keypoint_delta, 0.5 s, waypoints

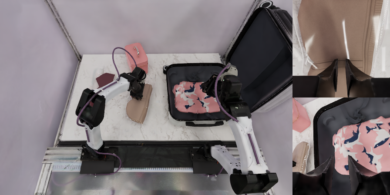R 288 682 460, -7 44 90, 93 36 -11, 28. L -62 881 502, 21 94 28, 96 -14 -25, 13. Camera 960, -2 87 50, 100 2 0

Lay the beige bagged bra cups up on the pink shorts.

R471504556388477439353510456 L459443503594432503629449492
